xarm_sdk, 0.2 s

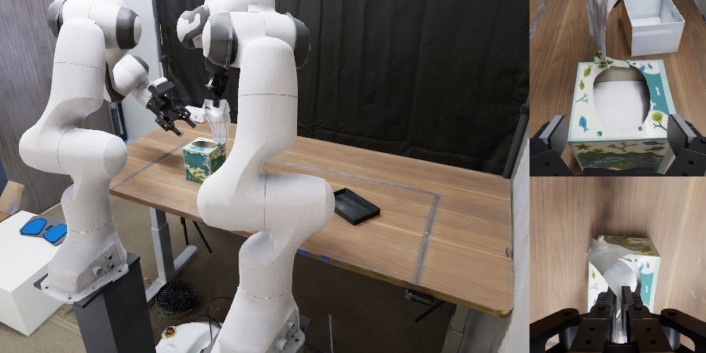R 543 195 299, 2 9 -100, -100 -9 -3, 5. L 540 329 176, 2 -82 -57, -100 0 -3, 74. Camera -606 -544 764, 79 38 -48, 44 -90 0
right.set_servo_cartesian([543.0, 195.4, 298.5, -178.4, 4.9, -84.8])
right.set_gripper_position(48)
left.set_servo_cartesian([540.4, 329.0, 176.5, -177.4, -54.9, -91.9])
left.set_gripper_position(744)

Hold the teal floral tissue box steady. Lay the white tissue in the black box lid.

right.set_servo_cartesian([539.3, 147.4, 296.7, -177.0, 4.9, -80.3])
right.set_gripper_position(0)
left.set_servo_cartesian([533.2, 354.2, 220.0, -180.0, -55.0, -90.8])
left.set_gripper_position(742)
